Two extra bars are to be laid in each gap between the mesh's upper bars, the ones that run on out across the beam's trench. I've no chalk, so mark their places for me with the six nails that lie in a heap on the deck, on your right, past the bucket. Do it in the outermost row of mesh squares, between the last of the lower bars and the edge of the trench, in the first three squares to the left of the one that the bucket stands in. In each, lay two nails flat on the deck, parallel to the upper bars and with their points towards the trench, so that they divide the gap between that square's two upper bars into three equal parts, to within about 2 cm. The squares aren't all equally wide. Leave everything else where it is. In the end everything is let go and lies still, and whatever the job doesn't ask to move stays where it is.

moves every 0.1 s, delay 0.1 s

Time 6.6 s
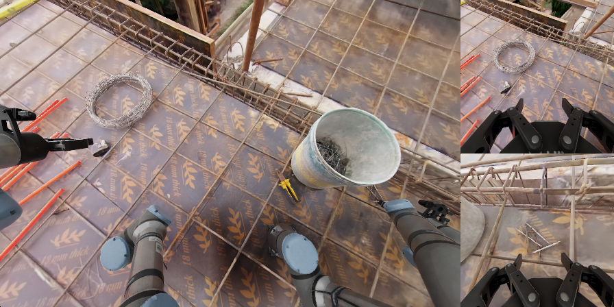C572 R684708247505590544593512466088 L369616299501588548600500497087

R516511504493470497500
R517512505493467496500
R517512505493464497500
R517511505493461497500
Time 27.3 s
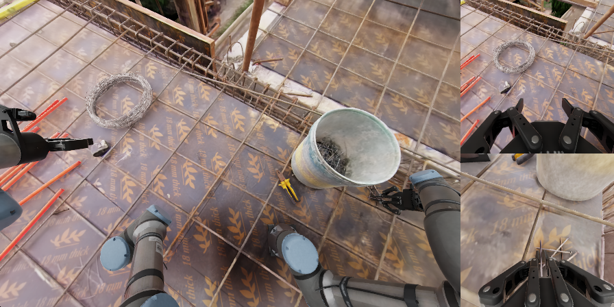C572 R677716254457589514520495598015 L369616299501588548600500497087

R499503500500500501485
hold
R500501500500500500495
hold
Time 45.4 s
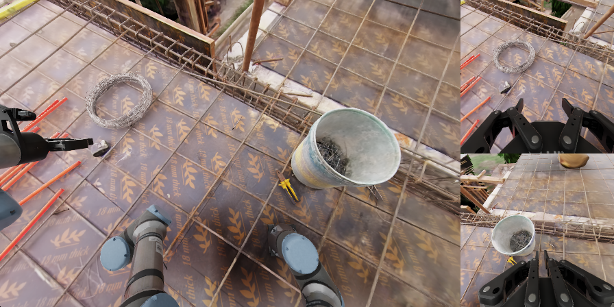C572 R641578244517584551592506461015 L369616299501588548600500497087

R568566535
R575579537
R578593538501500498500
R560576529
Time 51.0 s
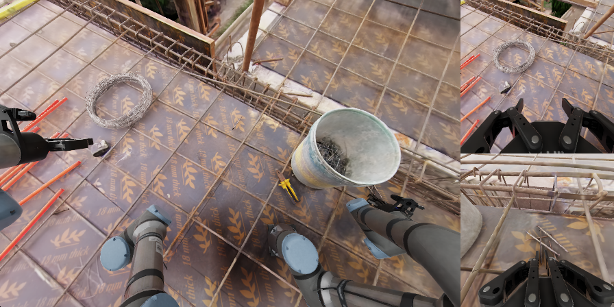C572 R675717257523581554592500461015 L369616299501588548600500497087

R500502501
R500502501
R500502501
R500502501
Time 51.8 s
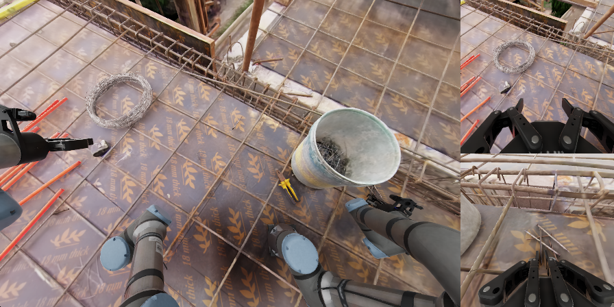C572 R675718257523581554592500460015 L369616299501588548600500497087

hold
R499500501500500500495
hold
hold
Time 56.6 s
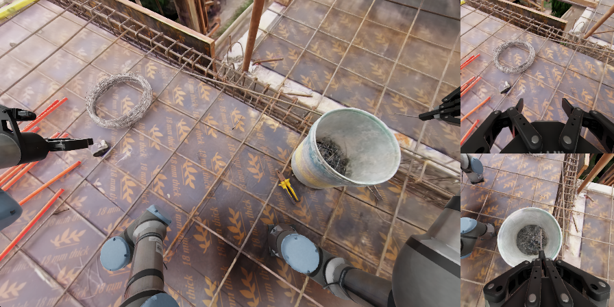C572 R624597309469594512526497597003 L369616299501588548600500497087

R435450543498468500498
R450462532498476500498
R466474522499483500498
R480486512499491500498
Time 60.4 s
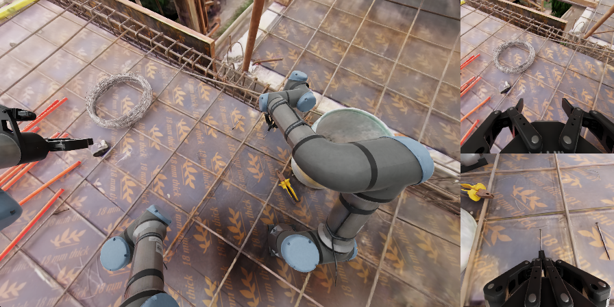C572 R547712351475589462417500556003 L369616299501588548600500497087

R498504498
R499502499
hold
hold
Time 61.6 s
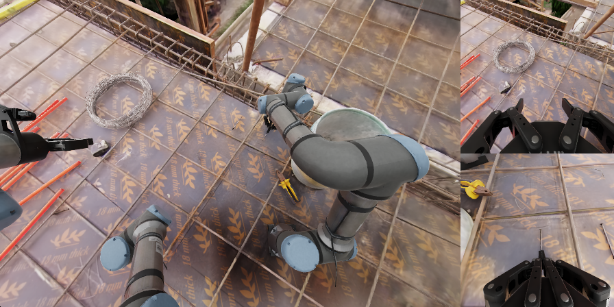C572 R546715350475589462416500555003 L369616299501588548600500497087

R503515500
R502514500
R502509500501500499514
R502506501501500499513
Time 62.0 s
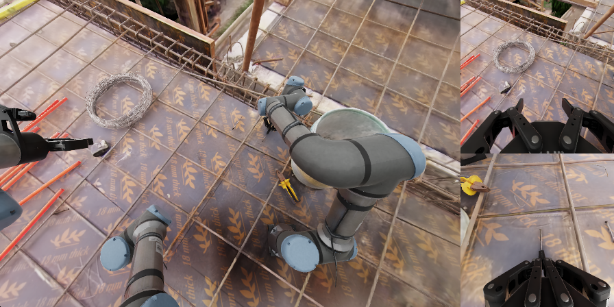C572 R547718350475589462416500555003 L369616299501588548600500497087

R501503501500500499513
R501501501500500500513
R500495501
R500488501
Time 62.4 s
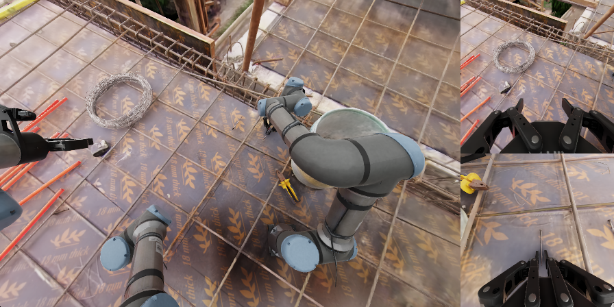C572 R547719350475589462417500555016 L369616299501588548600500497087

R502475502
R503462502
R509442507501507500500
R516428510501515500500
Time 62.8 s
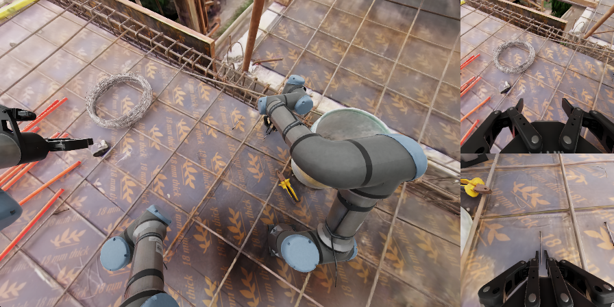C572 R547713350475589461417500555016 L369616299501588548600500497087

R522417515501521501500
R519433512501519501500
R522430514501521501500
R525428516501522501500
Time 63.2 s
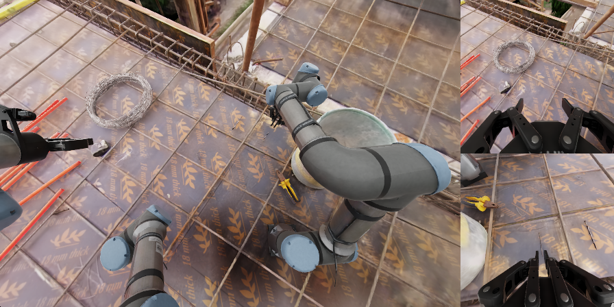C572 R552696353469589466426500567016 L369616299501588548600500497087

R529421518501524501500
R533415518501526501500
R527433514501520501500
R529431512501521501500
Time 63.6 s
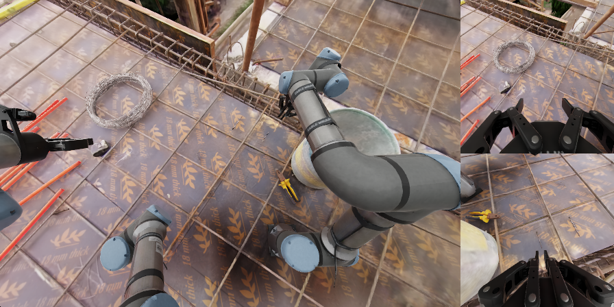C572 R559678357462589473441499580016 L369616299501588548600500497087

R532429507501522502500
R538423503501525502500
R544419496501527502500
R535436494500521502500
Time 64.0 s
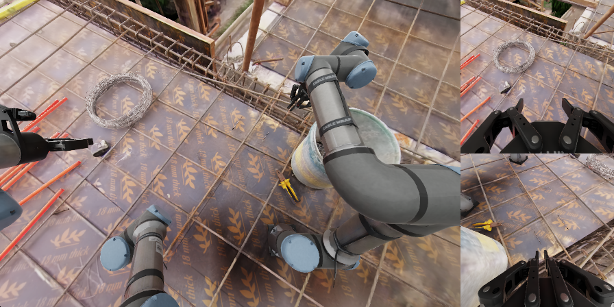C572 R566662359457588481457498590016 L369616299501588548600500497087

R538436489500522502500
R541437481500522502500
R546433475501524502500
R551431466501526502500
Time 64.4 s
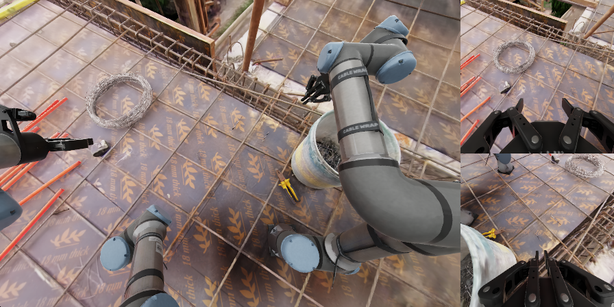C572 R576647355453587489474498597016 L369616299501588548600500497087

R541447472501520501500
R542448468501521501500
R544450463500522502500
R549447457500524502500
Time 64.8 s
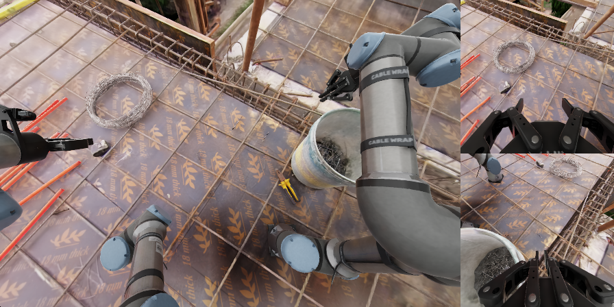C572 R586634348451587499492497600016 L369616299501588548600500497087

R553444450501526503500
R541456460501521502500
R542456458501521502500
R544456456501522502500
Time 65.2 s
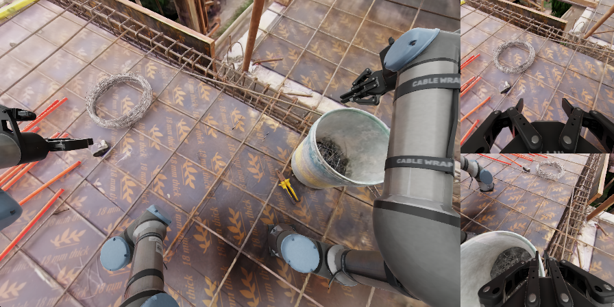C572 R598622337450586509512497599016 L369616299501588548600500497087

R549452451501523502500
R553448446501525503500
R541459457501520502500
R542457456501521502500
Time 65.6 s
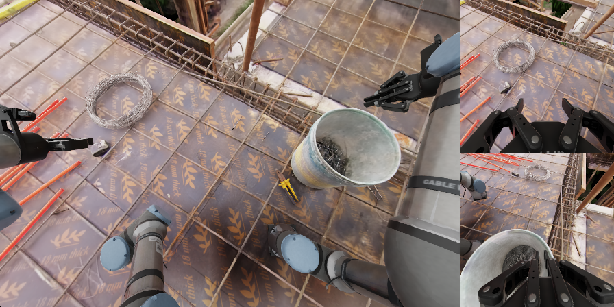C572 R609611326451585519531497595016 L369616299501588548600500497087

R544456454501522502500
R549452450501524503500
R539461459501519502500
R527472471501513502500
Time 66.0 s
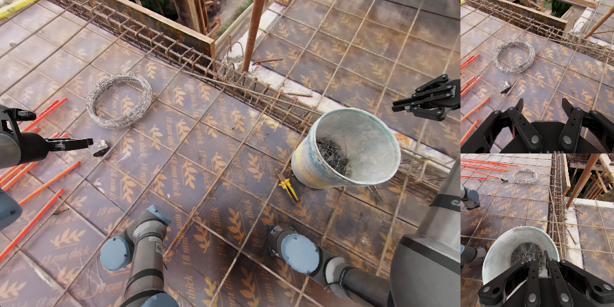C572 R620601315453584528547497588016 L369616299501588548600500497087

R515483482501508501500
R508490491501504500500
R504494495
R502496497
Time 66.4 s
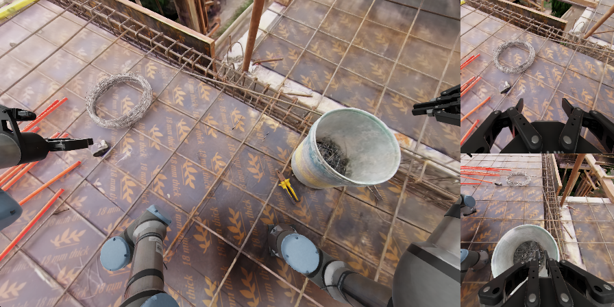C572 R623598311454583531553497585016 L369616299501588548600500497087

R501497498
R500498499
hold
hold
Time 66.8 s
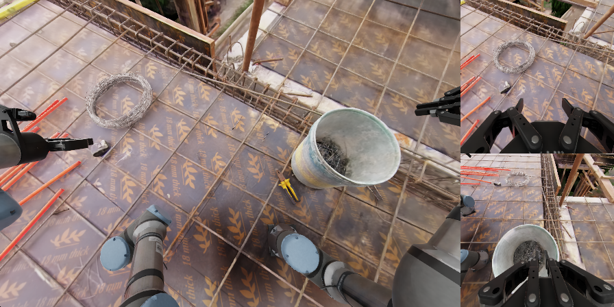C572 R623597311455583532553497584016 L369616299501588548600500497087

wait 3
R504506502500501501500
R519520504500503501500
R540541506500506502500
R566569505500510502500
R590596500500514503500
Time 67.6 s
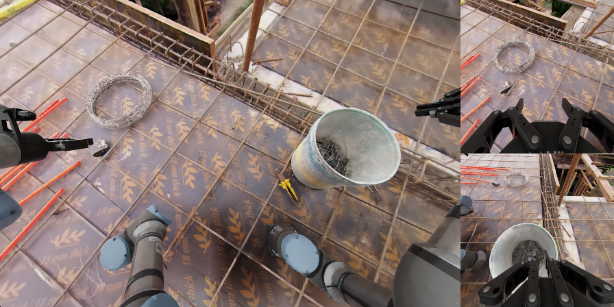C572 R629602312455583534556497583016 L369616299501588548600500497087

R577583497500512502500
R590602486500515503500
R567578486500512502500
R580601473500515503500
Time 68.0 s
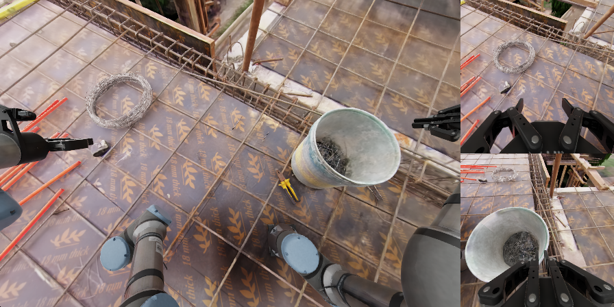C572 R650624310458582539565497576016 L369616299501588548600500497087

R561579476500512502500
R574604460501515503500
R556582466501512502500
R566606447501515503500
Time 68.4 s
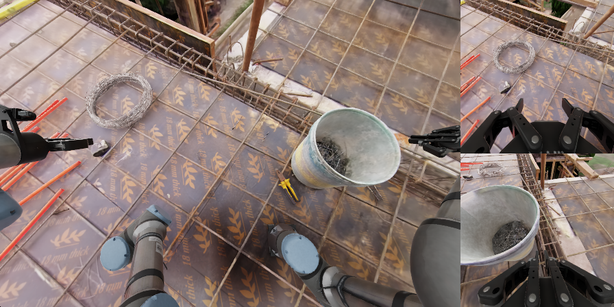C572 R666645303461581544573498568016 L369616299501588548600500497087

R549583457501512502500
R554605438501515503500
R539581450501512502500
R541599433501515502500
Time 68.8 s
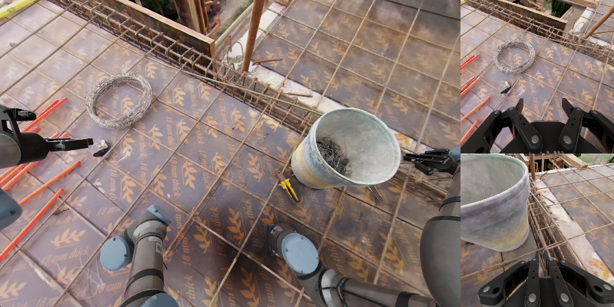C572 R679667291465580549580499560016 L369616299501588548600500497087

R537609419501517503500
R528589432501514502500
R522593425501514502500
R514587427502514502500
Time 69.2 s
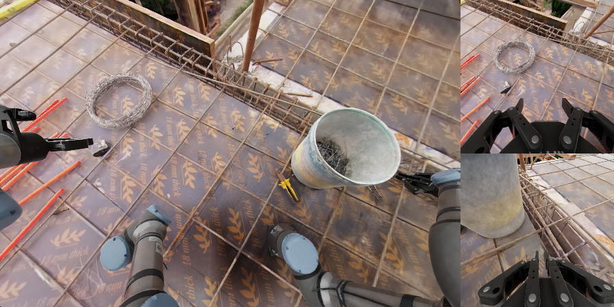C572 R687690275470579554587499549016 L369616299501588548600500497087

R509580431502513502500
R504564443501510502500
R501544460501507502500
R499526476500504501500
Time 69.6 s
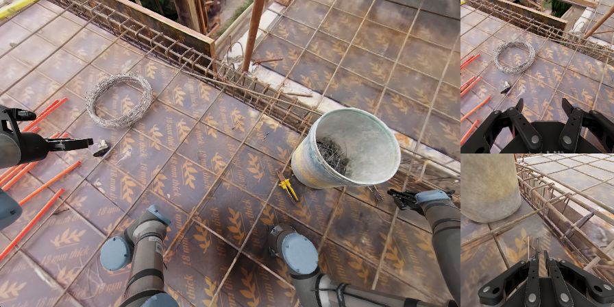C572 R689706261475578557591499541016 L369616299501588548600500497087

R499515487
R499508493
R499505496
R499504497
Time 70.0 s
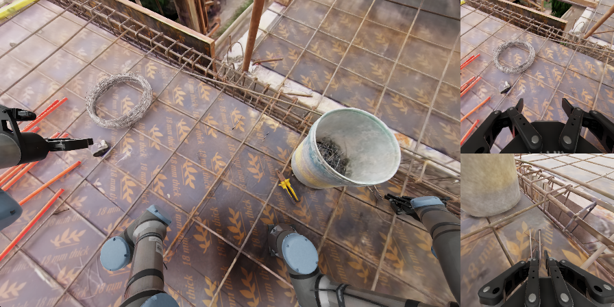C572 R689710257476578558592500539016 L369616299501588548600500497087

R499503498
R499502499
hold
hold
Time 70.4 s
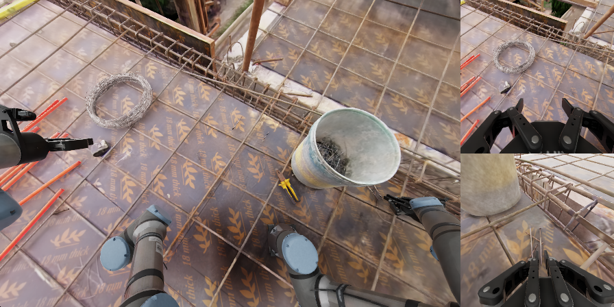C572 R689711256476578558592500539016 L369616299501588548600500497087

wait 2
R499500504
R499501507
R498502510
R498502510
R498504509
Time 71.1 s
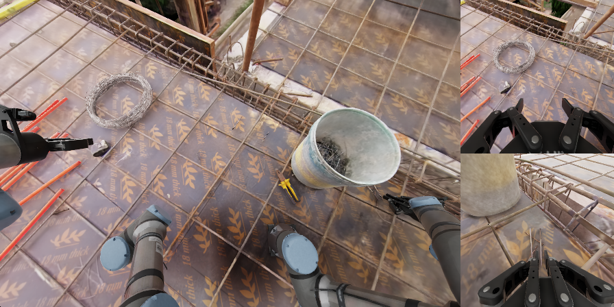C572 R689711258476578558592500539016 L369616299501588548600500497087

R498505508
R499506507
R499507507
R499506506
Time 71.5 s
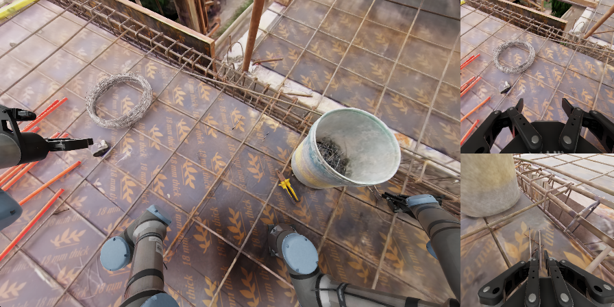C572 R689713259476578558592500539016 L369616299501588548600500497087

R499506505
R499506504
R499506502
R499505502
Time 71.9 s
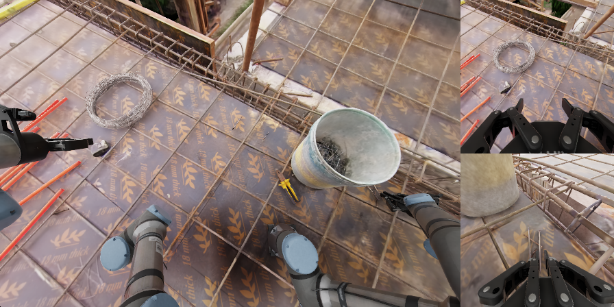C572 R688714260476578558592500539016 L369616299501588548600500497087

R500505501
R500504501
R500504501
R500504501
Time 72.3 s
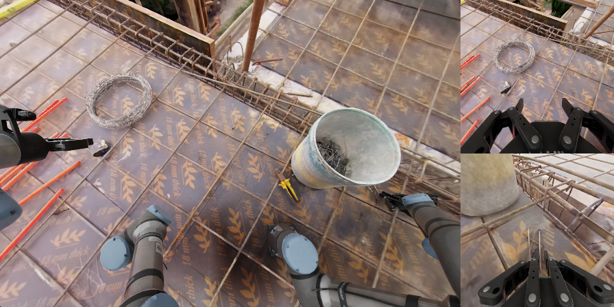C572 R688715260476578558592500539016 L369616299501588548600500497087

R500504501
R500504501
R500504501
R499503501
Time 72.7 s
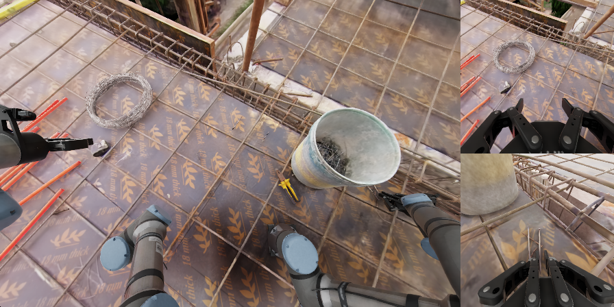C572 R689716260476578558592500539016 L369616299501588548600500497087

R499503501
R499503501
R500503501
R500502501
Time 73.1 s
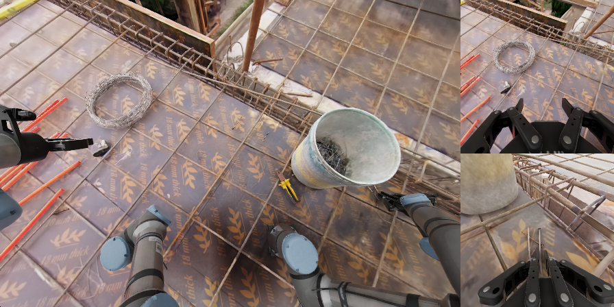C572 R688717260476578558592500539016 L369616299501588548600500497087

hold
R500500501500500500485
R500500501500500500485
R500500501500500500485
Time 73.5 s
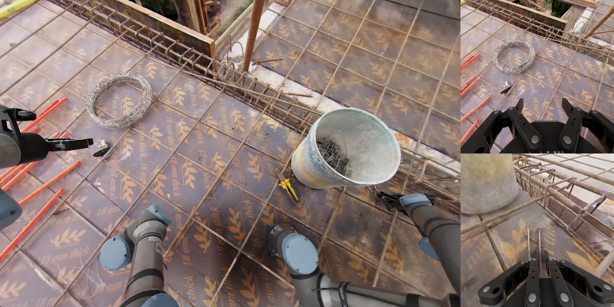C572 R688718260476578558592500539016 L369616299501588548600500497087

hold
R500500501500500500495
hold
hold
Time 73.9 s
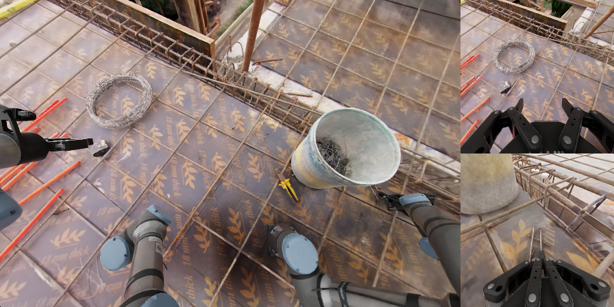C572 R688718261476578558592500539003 L369616299501588548600500497087

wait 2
R500494500
R500488500
R500474502
R500461504
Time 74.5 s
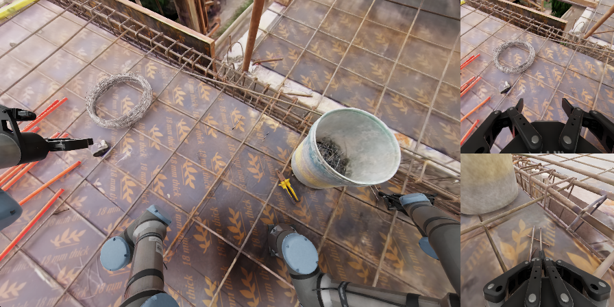C572 R688717261475578557592501539003 L369616299501588548600500497087

R499443513500497499497
R498430521499494499497
R496421530498492499497
R495416536498490499497
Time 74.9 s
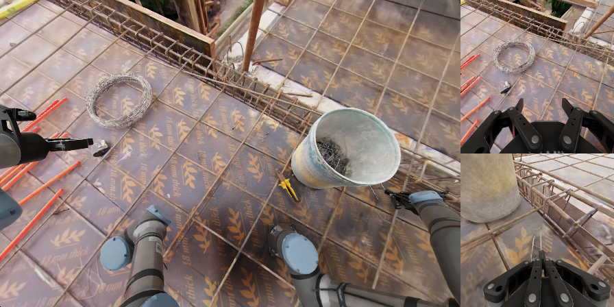C572 R688703264474578556591501541003 L369616299501588548600500497087

R496434530498492499497
R495433532498491499497
R495432535498491499497
R494426539498490499497
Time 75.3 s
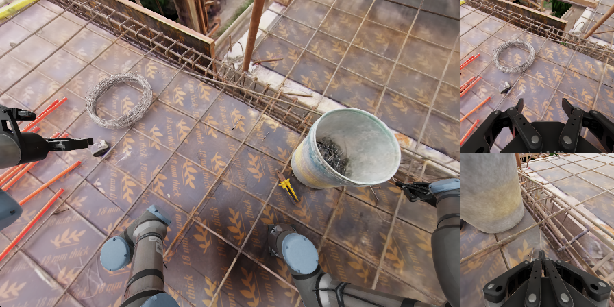C572 R687689271470579553588501547003 L369616299501588548600500497087

R493420543498489499497
R494437534499492499497
R490435535499491499497
R486434536499491499497
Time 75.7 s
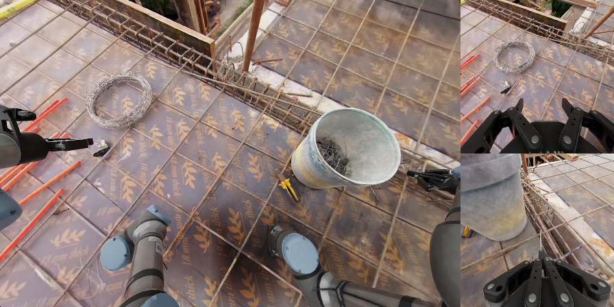C572 R686670282466580549584502555003 L369616299501588548600500497087

R479429539498490499497
R473424542498489498497
R477440532499491499497
R472440532499491499497
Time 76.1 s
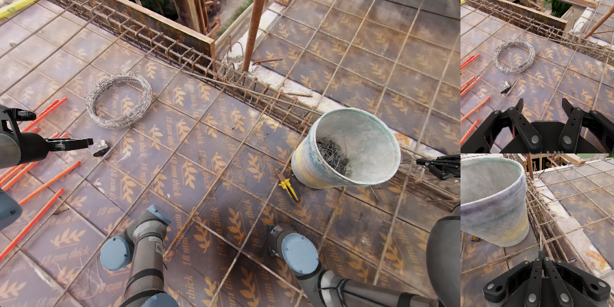C572 R682656290463581546579502561003 L369616299501588548600500497087

R467439533499490499497
R459436535498489499497
R452432537498489499497
R461447528499491499497
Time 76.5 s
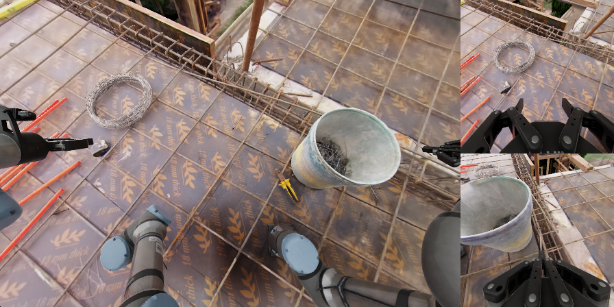C572 R673640300459582541573503568003 L369616299501588548600500497087

R456448528499491499497
R452448528499491499497
R445445530499490499497
R438441532498489499497
